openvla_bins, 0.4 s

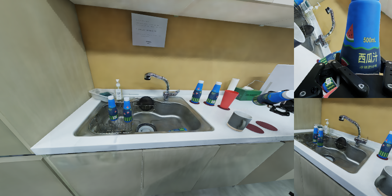R 717 -3 491, -79 -41 46, 43 -90 -7, 70. Camera 379, 5 -90 -43

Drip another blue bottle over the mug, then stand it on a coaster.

152 139 131 88 128 169 88
